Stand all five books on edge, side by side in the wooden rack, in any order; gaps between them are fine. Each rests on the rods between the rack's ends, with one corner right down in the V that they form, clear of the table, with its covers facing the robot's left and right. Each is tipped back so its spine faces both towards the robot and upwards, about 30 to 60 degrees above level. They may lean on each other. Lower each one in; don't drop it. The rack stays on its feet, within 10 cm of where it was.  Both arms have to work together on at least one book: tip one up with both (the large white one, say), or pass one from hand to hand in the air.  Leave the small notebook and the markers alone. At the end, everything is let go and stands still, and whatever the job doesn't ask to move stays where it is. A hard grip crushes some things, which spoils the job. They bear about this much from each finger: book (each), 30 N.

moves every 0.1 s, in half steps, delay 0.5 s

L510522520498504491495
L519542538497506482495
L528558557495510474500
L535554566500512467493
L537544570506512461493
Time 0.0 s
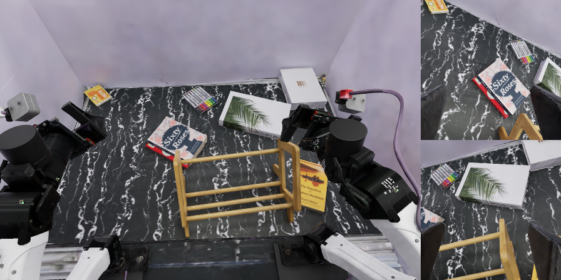C556 R559622346500524597597524494093 L423614340486523596588458522093

L541536567510512460494
L541530564512512459493
L542528563513512458494
L542524559512512459495
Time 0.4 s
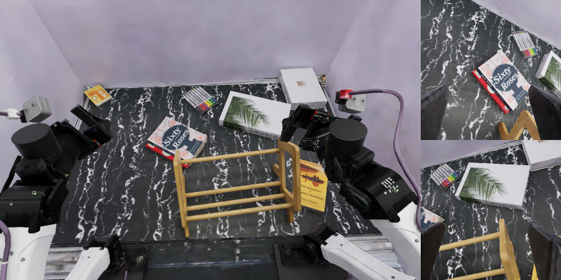C556 R559622346500524597597524494093 L425626345490532594586454524088

L542526556512510459494
L542528553510512457494
L540520547513510460500
L542524543510512457493
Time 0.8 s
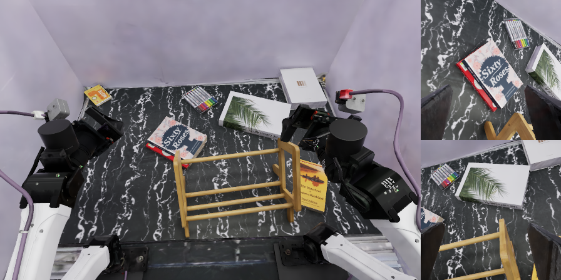C556 R559622346500524597597524494093 L430638354500537593578442524077

L544528542509512456494
L542520536510510460495
L542526533507510460494
L546524531508510457494
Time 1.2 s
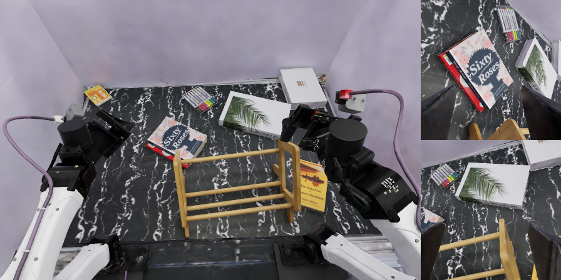C556 R559622346500524597597524494093 L435650361510541591567430524072

L542514526508510461495
L547522520506512458493
L550522517506514455493
L544508515510512463495
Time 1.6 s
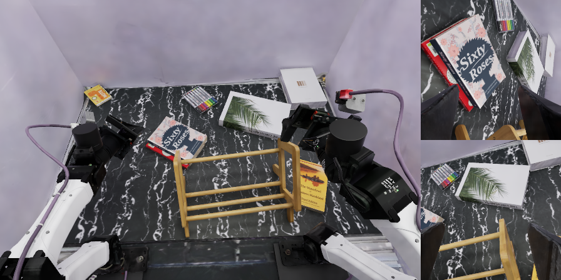C556 R559622346500524597597524494093 L440661365519542589555421526065

L546514511506514461493
L546500508510512463493
L546502508510514463495
L538496504508512471500
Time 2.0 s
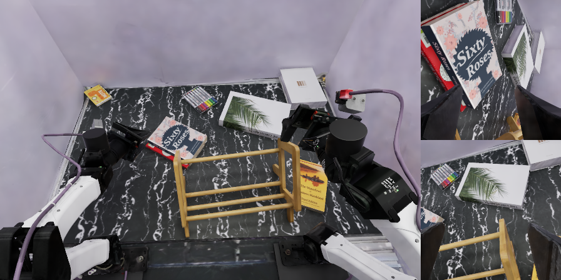C556 R559622346500524597597524494093 L444670367527542587541413529055

L531488504510510477500
L526480505514508482500
L525488504512508483500
L521496502509508486500
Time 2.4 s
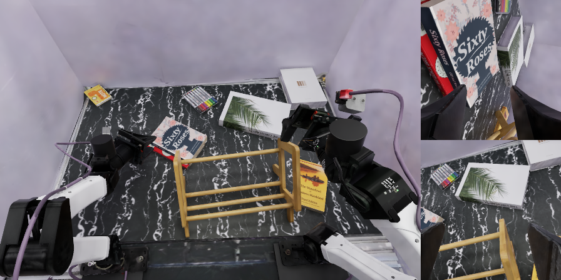C556 R559622346500524597597524494093 L449679368536541584528410532049

L520494503509508488500
L520488503509508488500
L518488501510508490500
L520492500509508488500
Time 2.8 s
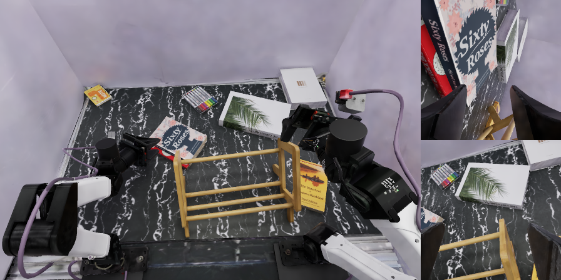C556 R559622346500524597597524494093 L451682368540538583521408532049

L517490500508508491500
L516484501508508491500
L513476500510508493500
L513476500508506494500
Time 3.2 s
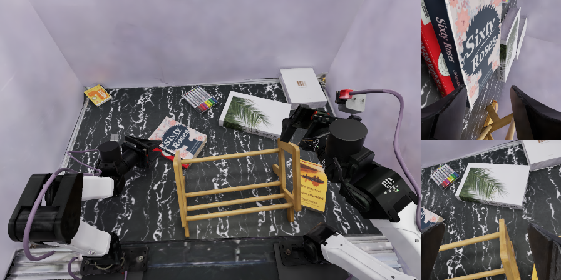C556 R559622346500524597597524494093 L452684368542537583518407532049

L512480499508506494500
L512482499506506495500
L510482500508506497500
L507488500506504498500
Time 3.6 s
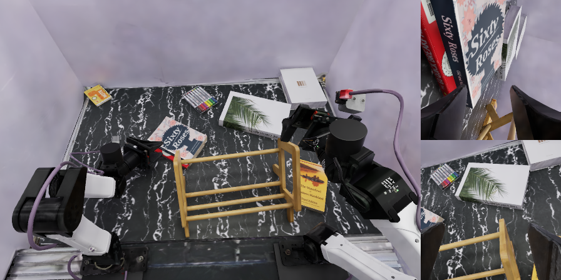C556 R559622346500524597597524494093 L453685368544536582516407532049

L504492499
L503496500
hold
hold
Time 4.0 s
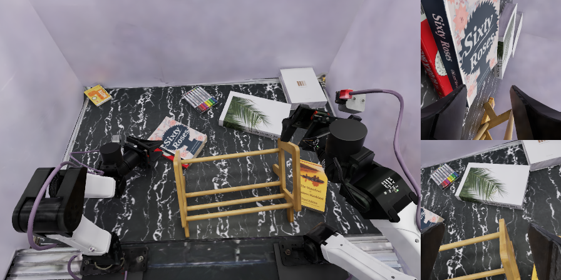C556 R559622346500524597597524494093 L454684368546534582515406530049

L499504498
L499504498
L499504498
hold
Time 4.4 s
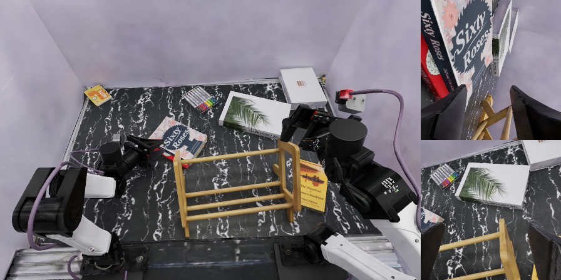C556 R559622346500524597597524494093 L454682368547531583515405527049

hold
hold
L500518503
L500536503
L501550504
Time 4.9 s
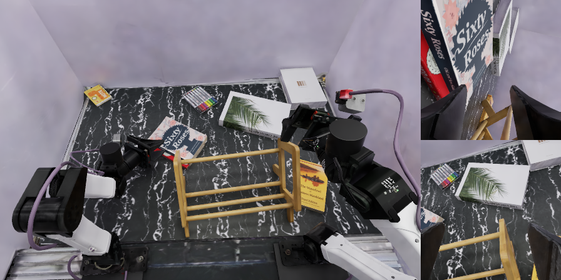C556 R559622346500524597597524494093 L454683368547532582515405528049

L499552506
L503522518
L510498530510498500500
L517482542510498500500
L520476557510496500500
L519478571508494501500
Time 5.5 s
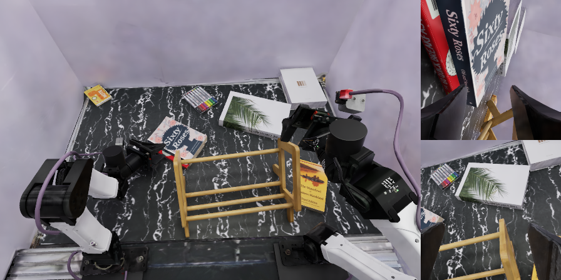C556 R559622346500524597597524494093 L455692367547535581515407532049

L519484571506494501500
L517490570503494500500
L517490570503492500500
L516490568503492500500
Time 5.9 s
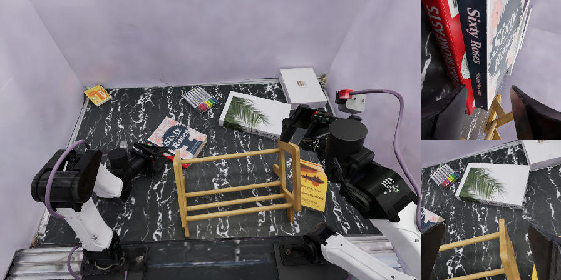C556 R559622346500524597597524494093 L458693369549534580515406531049

L514492562501492502500
L509492556501492502500
L506492551501492502500
L504492545501492502500
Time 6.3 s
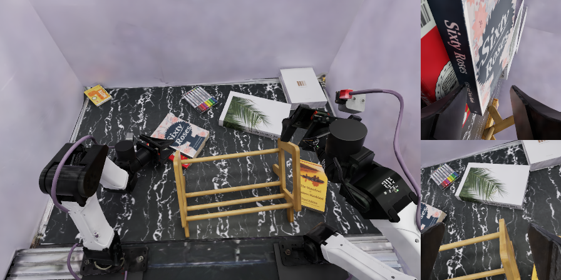C556 R559622346500524597597524494093 L462692376550532580515405529049

L500492540501492502500
L497492532501492502500
L493492528501492502500
L492498519500492500500
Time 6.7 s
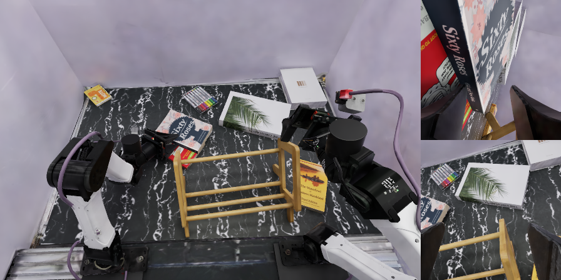C556 R559622346500524597597524494093 L465692382550532580516405528049

L490500513500494500500
L488502507
L485502504
L486502505
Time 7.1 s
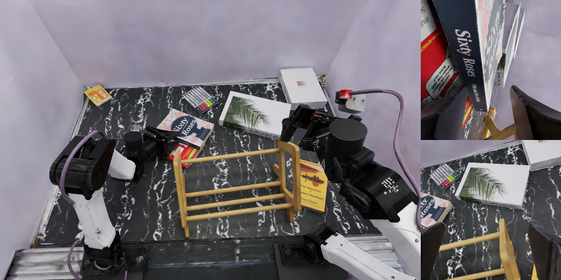C556 R559622346500524597597524494093 L466692384549532581515405528049

L490502503
L491500504
L489500506
L489500506
L490500507
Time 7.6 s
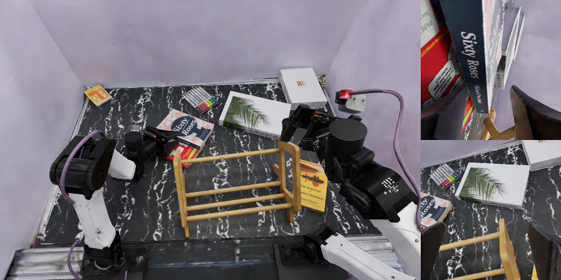C556 R559622346500524597597524494093 L466692384549532581515405529049

L490500507
L492500506
L492500506
L494500505
L497500502
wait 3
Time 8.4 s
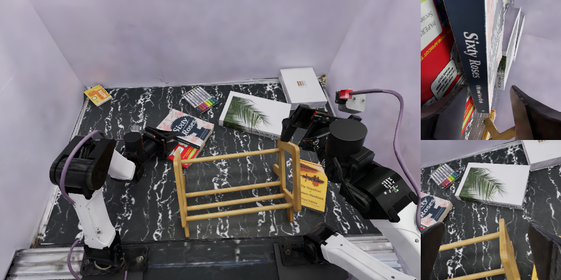C556 R559622346500524597597524494093 L465692384548532582515405529049

L514506495500496500500
L529512488500492500500
L530514493500492500500
L528514497
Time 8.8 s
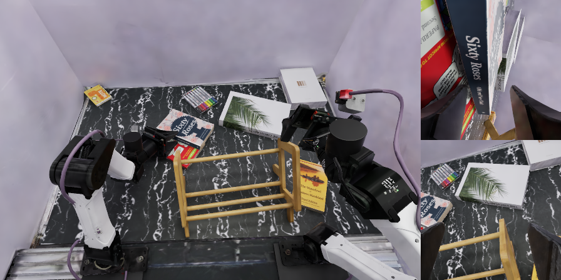C556 R559622346500524597597524494093 L464693384547532582515405529049

L517504512
L513504518
L516504525
L519504528
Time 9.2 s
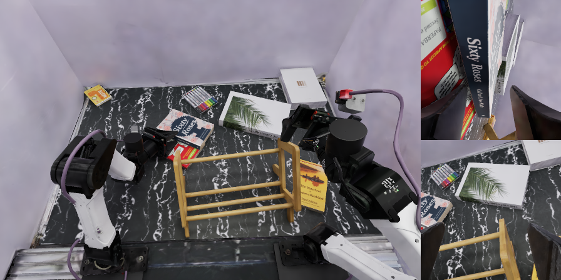C556 R559622346500524597597524494093 L466694384545533583514405529049

L522504526
L520506517
L519506516
L519506516
